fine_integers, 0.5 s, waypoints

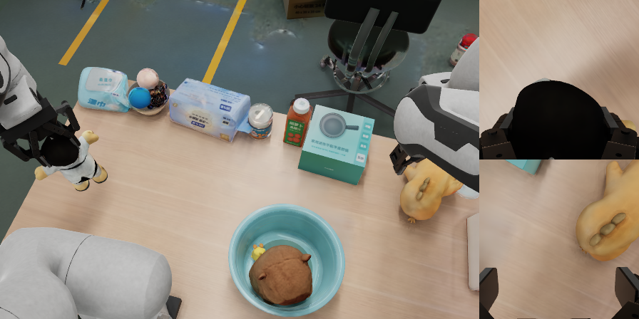R 389 -250 239, 0 0 -100, 43 -90 0, 85. L 229 450 249, -6 -21 -97, -78 62 -8, 53. Camera -109 -14 968, 49 13 -86, 26 -97 0
38929,-24966,23923,-30636,-6949,-18,8453,22921,44982,24873,12917,-26862,2497,5335

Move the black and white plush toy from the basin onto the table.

38916,-24960,23931,-30633,-6949,-23,8465,17038,50011,22650,13248,-26189,2670,1355
